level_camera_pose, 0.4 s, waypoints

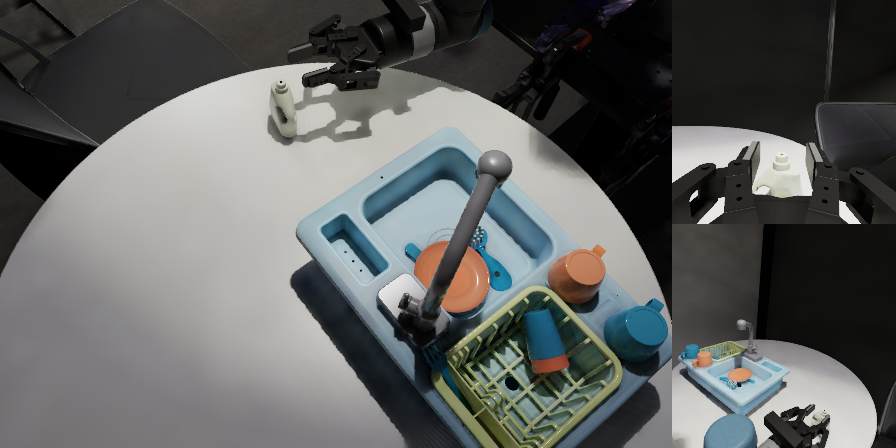R -42 645 585, -89 -9 -45, -45 0 89, 41. Camera 753, 0 89 46, 100 0 0
R489661396411491455455500589041

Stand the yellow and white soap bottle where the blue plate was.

R499651401411491455455500589041
